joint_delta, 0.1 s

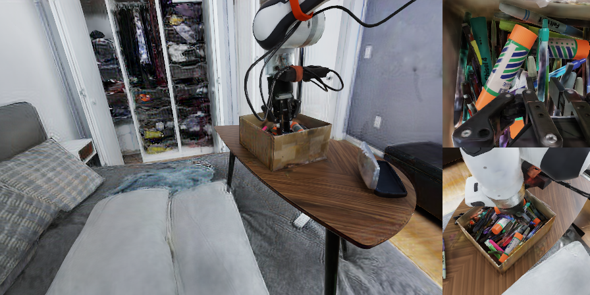R joints 2 20 8 -93 -3 103 5, 606 89 83, -19 -3 -98, -12 99 -1, 24. Camera 47 463 315, 88 -26 -40, -31 -95 -4

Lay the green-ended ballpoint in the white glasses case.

R500500500499500500500497
